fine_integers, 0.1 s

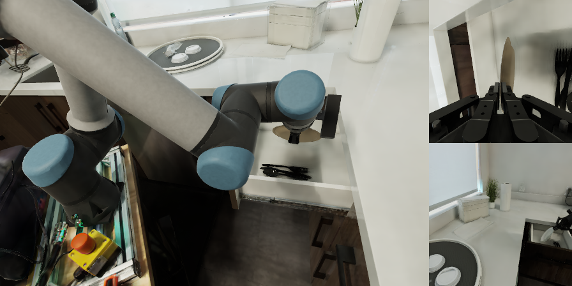R 125 -625 13, 62 -23 -75, -69 30 -66, 3. Camera -351 -446 420, 73 10 -67, -1 -99 -16
12537,-62504,1265,-14394,21718,-7995,286

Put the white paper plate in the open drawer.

12221,-61440,494,-14431,21785,-8338,48
